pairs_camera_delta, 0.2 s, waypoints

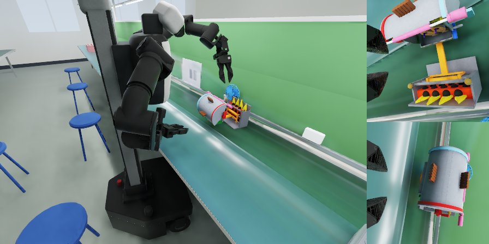R 8 37 1008, 72 -7 69, 67 32 -67, 40. L 290 -271 1117, 18 97 14, 97 -20 13, 28. Camera 647, 0 -86 -51

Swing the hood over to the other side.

R: position x=+0 y=+1 z=+0 grip=+1 | L: position x=+10 y=-5 z=+4 rotation rx=-2.0 ry=+0.4 rz=+1.2 grip=+1
